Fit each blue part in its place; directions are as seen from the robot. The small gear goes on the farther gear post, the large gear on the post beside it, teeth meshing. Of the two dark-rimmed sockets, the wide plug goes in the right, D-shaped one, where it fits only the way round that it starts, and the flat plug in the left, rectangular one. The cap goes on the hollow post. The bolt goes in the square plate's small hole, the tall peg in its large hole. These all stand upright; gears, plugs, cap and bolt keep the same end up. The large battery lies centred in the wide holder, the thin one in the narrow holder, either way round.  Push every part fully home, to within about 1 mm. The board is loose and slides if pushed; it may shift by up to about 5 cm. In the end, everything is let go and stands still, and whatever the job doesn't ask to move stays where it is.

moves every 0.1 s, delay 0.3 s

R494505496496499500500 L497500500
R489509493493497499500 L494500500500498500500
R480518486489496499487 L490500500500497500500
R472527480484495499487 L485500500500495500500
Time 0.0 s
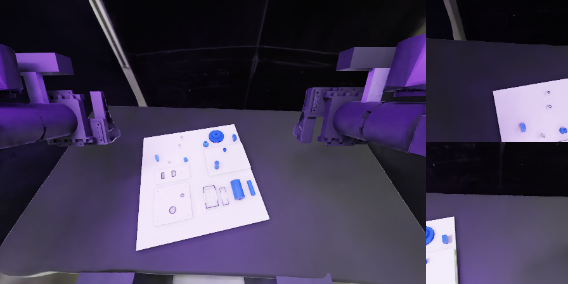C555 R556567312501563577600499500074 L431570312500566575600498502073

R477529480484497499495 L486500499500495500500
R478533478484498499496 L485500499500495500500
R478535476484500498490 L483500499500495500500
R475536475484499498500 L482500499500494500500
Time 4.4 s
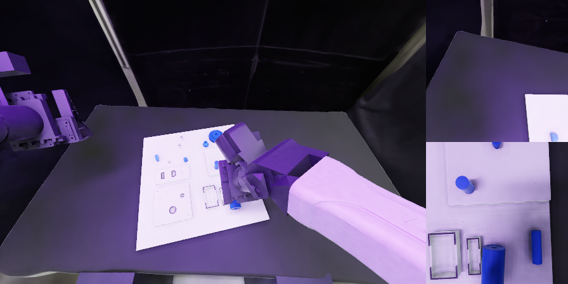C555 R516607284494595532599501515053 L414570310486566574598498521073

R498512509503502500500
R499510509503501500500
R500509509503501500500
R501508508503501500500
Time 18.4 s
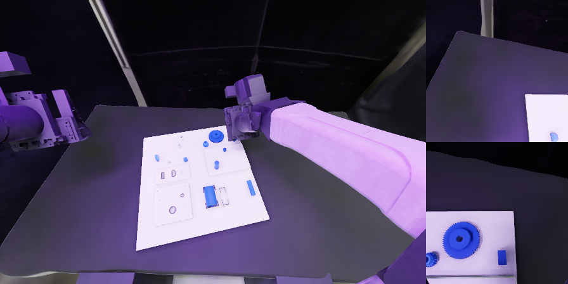C555 R519604336487578562598500520046 L414570310486566574598498521073

R505512504
R505512504
R504510503
R502505502
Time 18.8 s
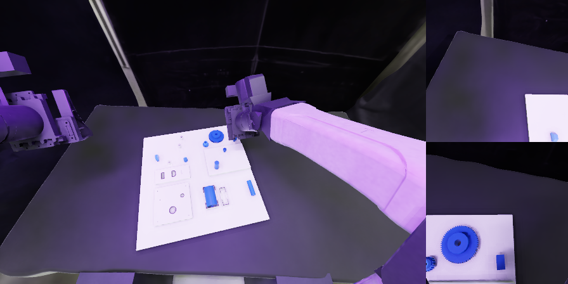C555 R520604337487577562598500521046 L414570310486566574598498521073

R500498502
R499496501
R500498500
R501500498
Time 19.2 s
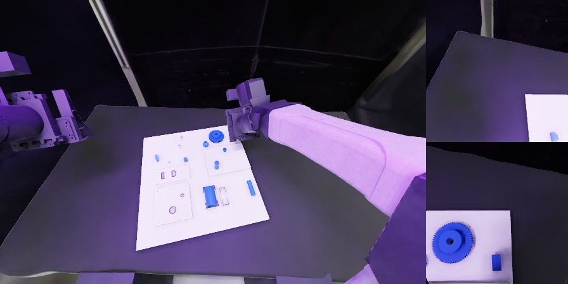C555 R521608338488579560598500521046 L414570310486566574598498521073

R501501498
R501501498
R501501498
R501501498
R501501498
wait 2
R499507506500499500500
R497511511500497500500
R496514515501497500500
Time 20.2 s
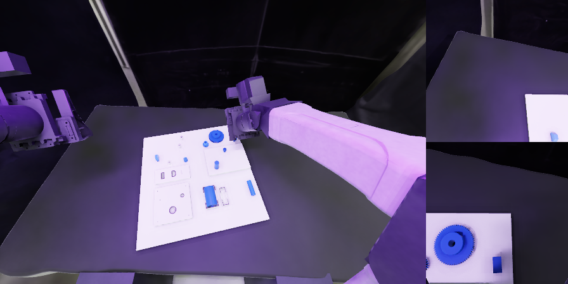C555 R521607338487579560598500521046 L414570310486566574598498521073

R496515517501496500500
R495511516502497500500
R495506516503497501500
R495502515504497501500
R495502513504498501500
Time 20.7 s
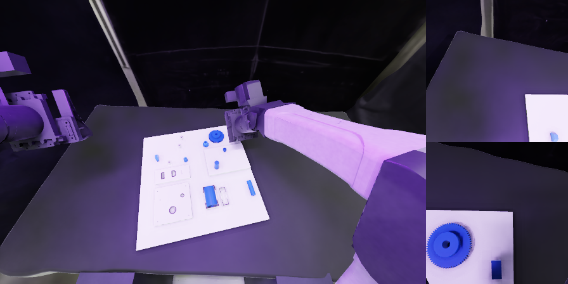C555 R521613340487581557597499524046 L414570310486566574598498521073

R496504512504499501500
R496505511503499501500
R496505510503499501500
R497505508503499501500
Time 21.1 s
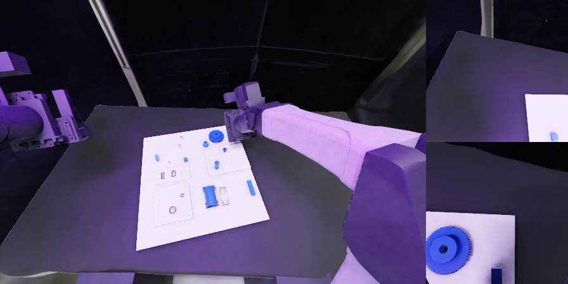C555 R520614342486580558597499525046 L414570310486566574598498521073

R497503507503499501500
R498503507
R498504505
R499504504
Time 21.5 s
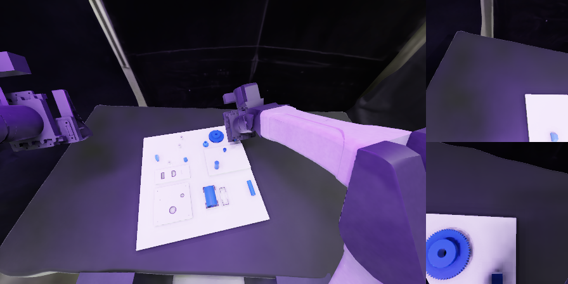C555 R520615343485580559597499526046 L414570310486566574598498521073

R499504503
R499505503
R499505502
R500505501
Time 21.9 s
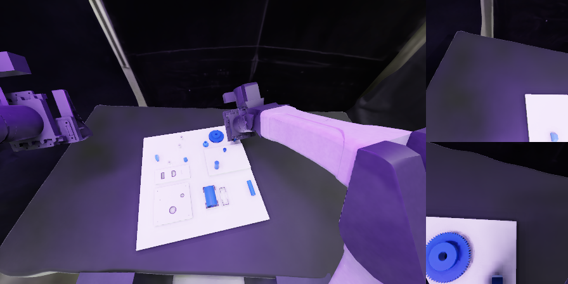C555 R519615344485579559597499526046 L414570310486566574598498521073

R500504499
R500502499
R500502498
hold
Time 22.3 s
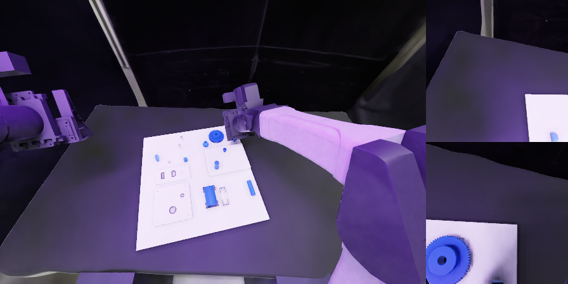C555 R519615345484578560596499526046 L414570310486566574598498521073

hold
hold
hold
hold
R500499500500500500460
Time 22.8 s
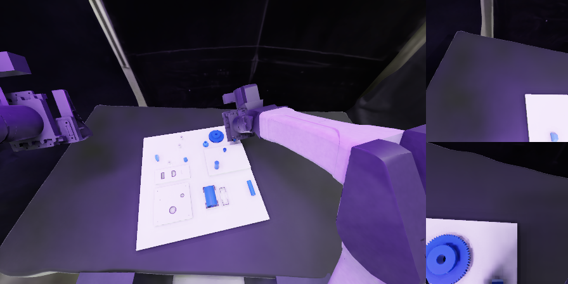C555 R519616344484578560596499526046 L414570310486566574598498521073

R500500500500500500460
R500500500500500500467
R500500500500500500488
R500500500500500500491
R500500500500500500491
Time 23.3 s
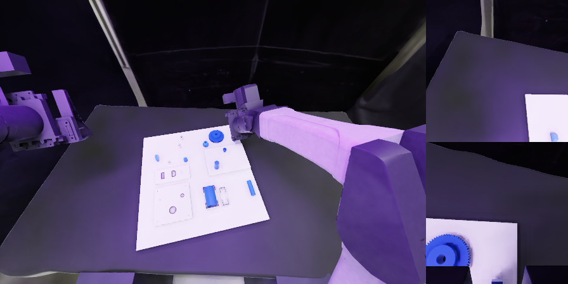C555 R519616344484578560596499526010 L414570310486566574598498521073

R500499500500500500491
R501494498
R501489496
R502479493
R502469489
R491464481498501500491
R479458477498501500491
R475460480
R466466479500502501491
